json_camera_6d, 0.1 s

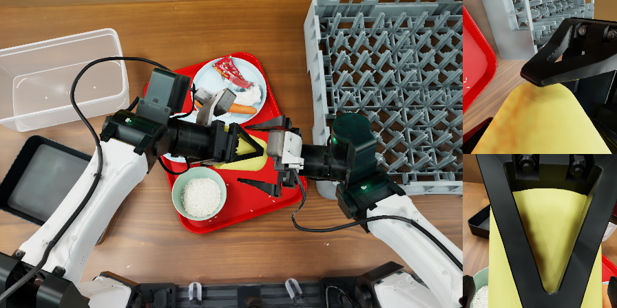R 30 1 702, -96 -9 26, 13 -98 13, 94. L 27 -2 700, 86 19 47, 50 -10 -86, 66. Camera 891, -1 -30 -95
{"right": {"position": [0.030, 0.001, 0.702], "rotation": [-0.239, -0.164, -0.957, 0.133, -0.982, 0.135], "gripper": 0.094}, "left": {"position": [0.027, -0.002, 0.700], "rotation": [0.116, -0.976, 0.183, 0.497, -0.102, -0.862], "gripper": 0.066}}

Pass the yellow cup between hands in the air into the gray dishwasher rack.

{"right": {"position": [0.030, 0.001, 0.702], "rotation": [-0.240, -0.165, -0.957, 0.133, -0.982, 0.136], "gripper": 0.094}, "left": {"position": [0.026, 0.001, 0.704], "rotation": [0.116, -0.973, 0.197, 0.502, -0.114, -0.858], "gripper": 0.026}}
